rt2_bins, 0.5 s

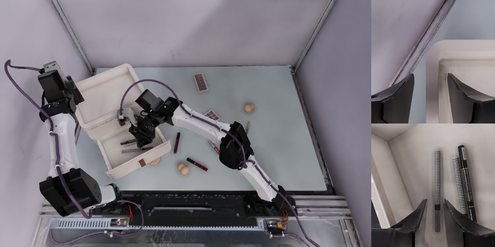R 220 218 142, -26 72 -64, 96 13 -25, 22. L 350 474 270, 74 44 -51, 51 -86 0, 44. Camera -175 7 949, 51 3 -86, 1 -100 -2

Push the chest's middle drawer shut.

0 109 118 144 138 108 74 168 128 128 128 128 128 128 123
